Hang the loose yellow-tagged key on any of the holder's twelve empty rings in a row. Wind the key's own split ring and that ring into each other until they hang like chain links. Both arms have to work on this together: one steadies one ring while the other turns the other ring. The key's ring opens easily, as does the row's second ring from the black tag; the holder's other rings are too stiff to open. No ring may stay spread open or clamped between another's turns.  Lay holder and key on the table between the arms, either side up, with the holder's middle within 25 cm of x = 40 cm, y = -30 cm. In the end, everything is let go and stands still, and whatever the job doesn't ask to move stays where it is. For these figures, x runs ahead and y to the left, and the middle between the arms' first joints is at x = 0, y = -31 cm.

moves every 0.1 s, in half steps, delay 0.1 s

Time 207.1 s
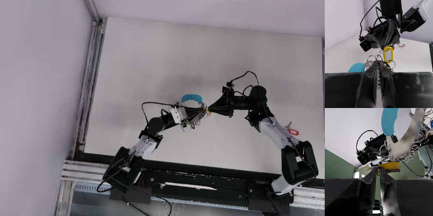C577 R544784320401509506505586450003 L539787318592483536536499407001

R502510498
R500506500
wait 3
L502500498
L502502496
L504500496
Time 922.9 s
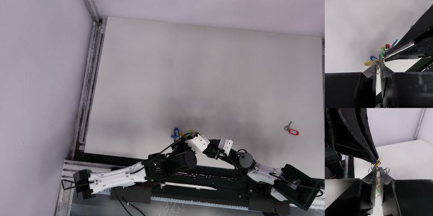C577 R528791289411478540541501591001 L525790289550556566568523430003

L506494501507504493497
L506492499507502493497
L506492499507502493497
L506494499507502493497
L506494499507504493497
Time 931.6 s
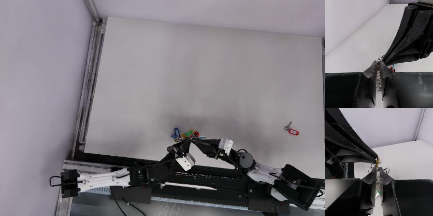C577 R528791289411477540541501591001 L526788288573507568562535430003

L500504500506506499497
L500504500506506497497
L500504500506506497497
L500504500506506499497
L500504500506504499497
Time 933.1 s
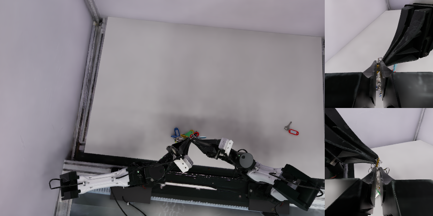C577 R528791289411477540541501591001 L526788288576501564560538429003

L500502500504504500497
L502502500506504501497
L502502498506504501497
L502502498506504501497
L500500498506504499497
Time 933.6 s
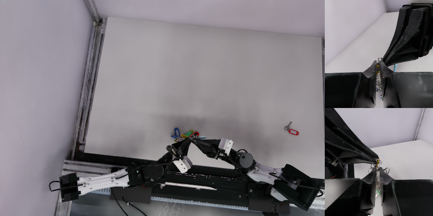C577 R528791289411478541541501591001 L526788288578498562558540429003

L500500500504504500497
L500500500504506498497
L502500500504506500497
L502500498506504499497
L502500498506504499497
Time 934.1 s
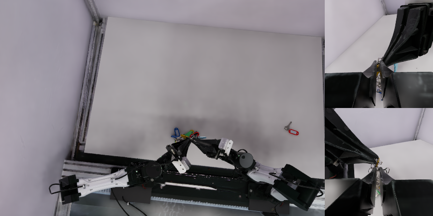C577 R528791289411478541541501591001 L527788288580496560556541428003

L502500500506504499497
L502500498506506499497
L502500498504506500497
L502500498504506500497
L502500498504506500497
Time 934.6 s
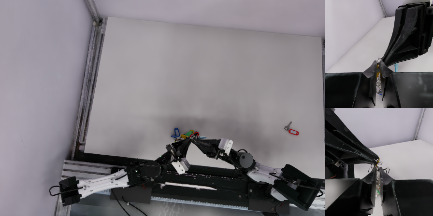C577 R528791289411478541541501591001 L527788288582493557554543428003

L502500498506506499497
L502498498506506497497
L502500498506506497497
L502498498504506500497
L502498498504506500497
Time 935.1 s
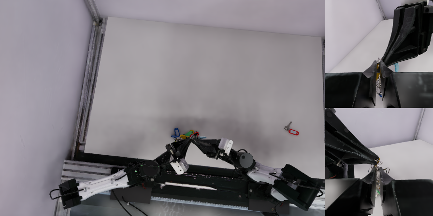C577 R528791289411478541542501591001 L527789288583491555552544427003

L502498498504506500497
L502500498506506499497
L502500498506506499497
L502498498506506497497
L502498498504506498497
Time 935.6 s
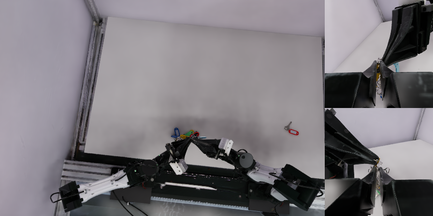C577 R528791289412478541542501591001 L527789288585489552551546427003

L504498498504506498497
L504498498504508498497
L504498496504508498497
L504498496504508498497
L504498496504508498497
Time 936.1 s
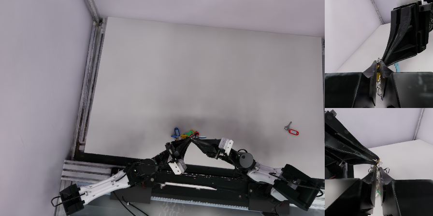C577 R528791289412478541542501591001 L527789288586487549549548427003

L504498496504508500497
L502498496504508500497
L502498496504508498497
L502498496504508498497
L504498496504508498497
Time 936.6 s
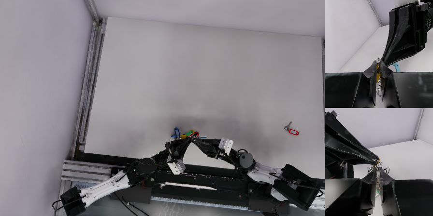C577 R528791289412478541542501591001 L527789288588485546547549426003

L504498496504508498497
L504498496504508498497
L502500498504504498497
hold
hold
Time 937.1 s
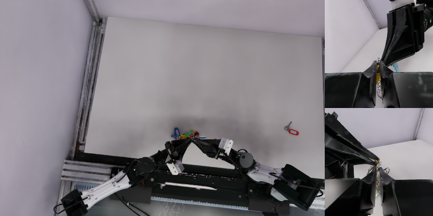C577 R528791289412478541542501591001 L527789287589483542545550426003

hold
hold
hold
hold
hold
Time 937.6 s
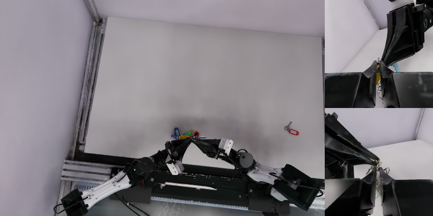C577 R528791289412478541542501591001 L527789288589483542545550426003

hold
hold
L498500498
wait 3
L498500498500502502514
hold
hold
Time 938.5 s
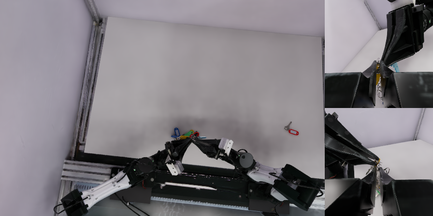C577 R528791289411478540541501591001 L527788286590481540544551426015

R503498506 L499506506496496502491
R503498508 L497508508496494504490
R503498508 L497508508496494504493
R503498508 L499508508496496504500
R503498506 L499508506
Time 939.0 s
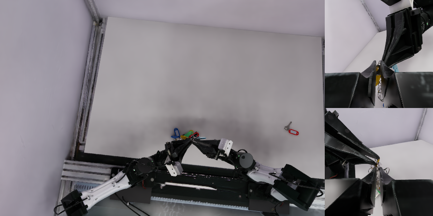C577 R528791288411478539540501592001 L527788286590481540544551426005

R503498506 L499506506
R503498506 L499506506
R502498504 L498506504
L498506504
L500506502
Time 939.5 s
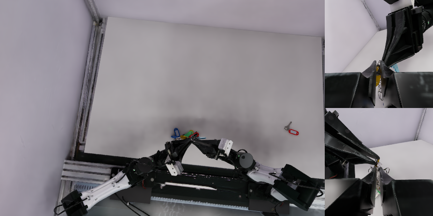C577 R528791289411478540541501591001 L527788287590483541544551426004

hold
hold
hold
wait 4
L502500498500502500505
L502500498500502500505
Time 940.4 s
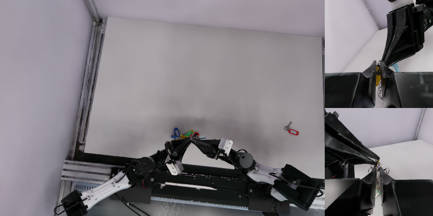C577 R528791289411478540541501591001 L527788287589483542544551426005

L502500498500502500505
L500494498
L498490498
L498490498
L498490498
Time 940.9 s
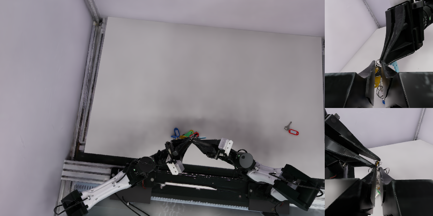C577 R528791289411478541541501591001 L527790287590485542543551425009

L498490498
L498492498
L500492500
L500496500
L500496500
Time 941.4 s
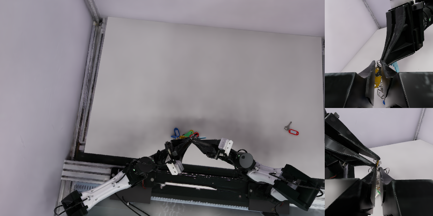C577 R528791289411478541541501591001 L527789287590484542543551425009

L500496500
hold
hold
hold
hold
hold
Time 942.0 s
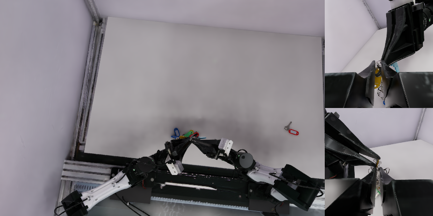C577 R528791289411478540541501591001 L527789287590484541543551426009

hold
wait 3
L498502498
L496502496498498502500
L494502497
L491504495
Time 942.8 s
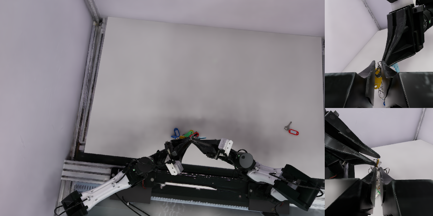C577 R528791289411478540541501591001 L527788287589483541544550426009

L492506497497496506500
L492508497497496506500
L492508497497496508500
L490504499497494506500
L494500499495492509500
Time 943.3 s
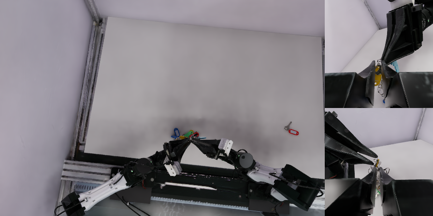C577 R528791289411478540541501591001 L525789286589484542544550426009

L496496500495488511500
R502500502 L498492502493486513500
L497492508493482515500
R502500502 L497498514492480517500
R504500504 L498502516492478519500
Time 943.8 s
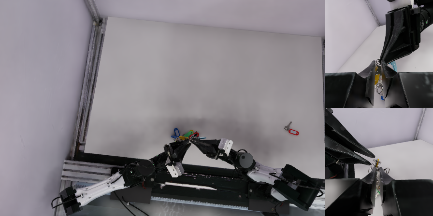C577 R528791289411478540541501591001 L526788285588490546545548425009

R504500504 L497502514494478519500
R507500505 L497498514494480517500
R509500507 L495494515493480515500
R511498509 L496492517493480515500
R511498511 L497492512491480515500
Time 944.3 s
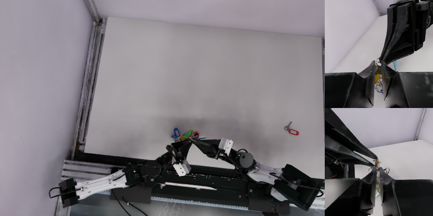C577 R528791289411478540540501591001 L527788287584500555547549427009

R511500509 L501494510491482513500
R511502509 L501494512489482513500
R513504509 L499496512489482513500
R513504511 L499492512489482513500
R515504510 L501492510491484513500
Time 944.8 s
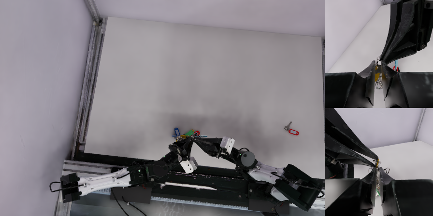C577 R530790290411477540541501591001 L528788289579510561549549428009

R515504510 L501492510491484513500
R515506509 L503496510491484513500
R515506509 L503494510489486511500
R515508509 L503494510491486511500
R515508509 L501492510491486511500
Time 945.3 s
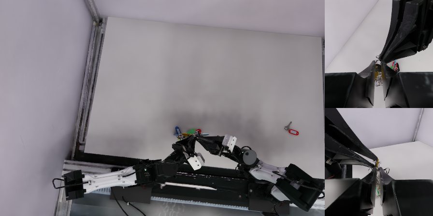C577 R531790292411476540541501591001 L531788290573519566551548429009

R517508508 L501492510491486511500
R517508508 L501492510491486511500
R517508506 L501492510489486513500
R517510506 L499492508489486513500
R517512506 L499494508489486513500
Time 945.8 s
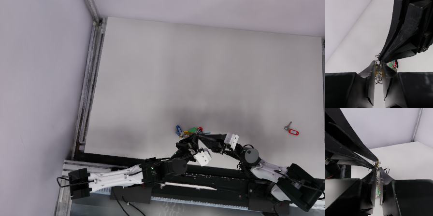C577 R533789294411476540541500591001 L533788292568527568552548429009

R517512506 L497496508491486513500
R517512506 L495494509491486513500
R515512507 L495494509491486513500
R515512507 L495494509491486513500
R515514505 L493494511491486513500
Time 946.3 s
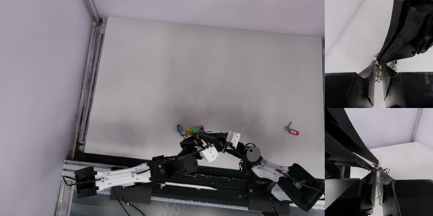C577 R535789295411476539540500592001 L536788293561537570553547429009

R515512505 L493494511491486513500
R515512505 L491494511491486513500
R515512505 L491492509491484515500
R515512505 L489494509490484515500
R512514503 L487494509490484515500
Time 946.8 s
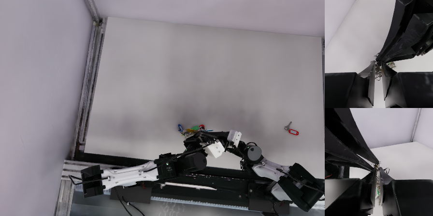C577 R536789296411476539540500592001 L537788294555545571554545429009

R512512501 L485496508491486515500
R512512501 L481496508491486515500
R510512501 L483496506492486517500
R510512501 L481496506492486517500
R510514499 L480496504493488515500
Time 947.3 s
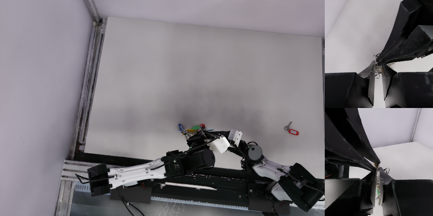C577 R536789297411476539540500591001 L538788295548553570556544429009

R508512499 L478496502497490510500
R508512499 L478494502499494508500
R506508501 L480492502501494508500
R504506502 L482490504503496506500
R502504500 L486490503502496504500
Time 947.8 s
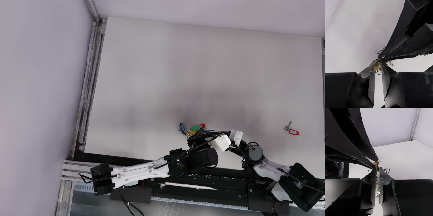C577 R537790297411477540541501591001 L537788295543557570556544430009

L488494503
L492494503
L496494502
L500494502
L500496500
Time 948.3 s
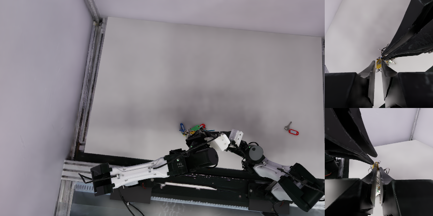C577 R537790297411477540541501591001 L535788295541557571556546431009

L500496500
hold
hold
hold
hold
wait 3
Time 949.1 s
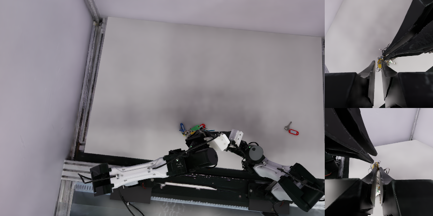C577 R537790297411477540541501591001 L535787295541557571556546431009

hold
hold
hold
hold
hold
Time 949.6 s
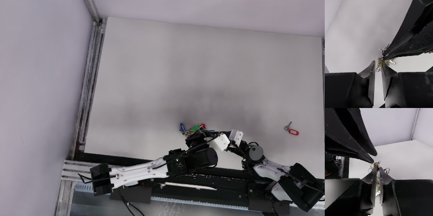C577 R537790297411477540541501591001 L535787295541557571556546431009

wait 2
R498502500500500498500 L502500500500500498500
R498500500499500494500 L500500500497500494500
R498500500497500492500 L498500500497500492500
R498500500497500490500 L496500498495500490500
R498500502497500490500 L498504496493502491500
R496500504499500490500 L497512494493502493500
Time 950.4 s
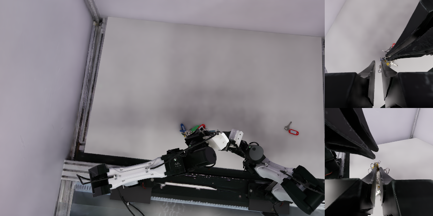C577 R538790296411480541541502591001 L535784296544554572560542432009

R495498507499500490500 L497518494491502493500
R494496505499500488500 L497522492491504495500
R493494507499500486500 L495524492489504493500
R491494507496500484500 L497524494489504491500
R491494509496500484500 L497524494489504491500
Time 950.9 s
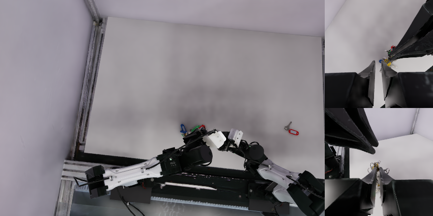C577 R538791296410486542542503591001 L534784297547553570562537431009

R491492509496500484500 L499524494489504489500
R493492509496500482500 L501524492489504489500
R493494507496500482500 L501524492487506489500
R493494507496500482500 L501522492487506489500
R490494505496500482500 L501522494487506489500
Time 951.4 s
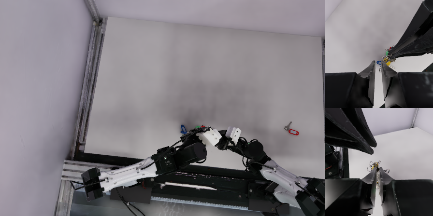C577 R538790297409496542542502591001 L533784297551552568564529429009

R490494505496498482500 L501524492489506489500
R490494503496498482500 L503524492489506489500
R492494503496498482500 L503524492489506489500
R492494503494500481500 L505524491487506487500
R492494501494500481500 L505524491487506487500
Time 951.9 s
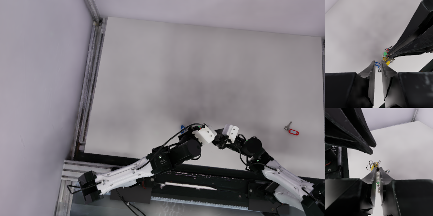C577 R538790297409504542542502591001 L532784298555551566566522428009

R494494501494500481500 L505524491487506487500
R494494501494500483500 L505522491489508487500
R496494502496500482500 L505522491489508487500
R496494502496500482500 L505522491489508487500
R496494500496500480500 L507522491489508487500
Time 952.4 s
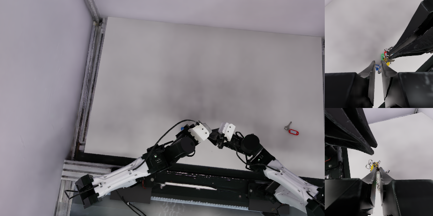C577 R537790297410515541542502591001 L531784298560548563567512427009

R496494500494500481500 L507522491489508487500
R496494498494498481500 L507524491487508487500
R496494498494498483500 L507522489487508487500
R496492500494498483500 L507522489489508487500
R496492500496500482500 L509522489489508487500
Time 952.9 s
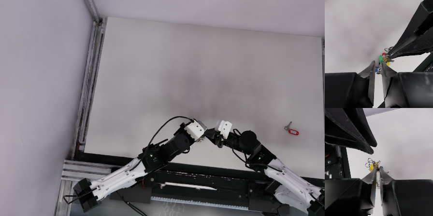C577 R537790298412525541542502591001 L531785298565546561567503426009

R494492501496500482500 L509524489489508487500
R494492503496500482500 L509522491489508487500
R494492503496498482500 L507522491489508487500
R492492505496498482500 L507522491489508487500
R492492505496498482500 L509520491489508487500
